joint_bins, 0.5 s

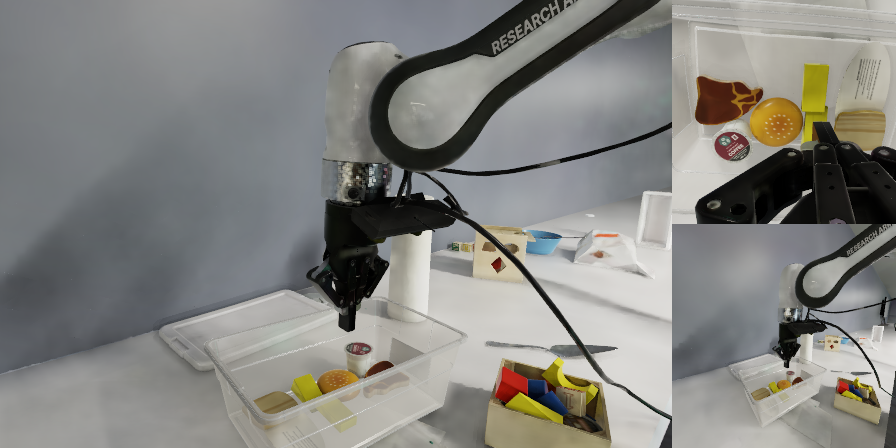R joints 6 2 20 -122 -4 128 32, 509 239 150, 7 0 -100, 5 100 0, 0. Camera 154 592 381, 72 -67 -19, -68 -74 2

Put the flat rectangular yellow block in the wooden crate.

129 150 131 134 123 133 139 142
